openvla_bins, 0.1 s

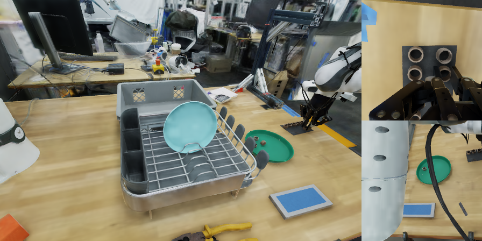R 578 26 802, -4 81 59, 34 56 -75, 19. Camera 480, 5 -81 -58

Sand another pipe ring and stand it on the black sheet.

128 128 128 128 128 128 0
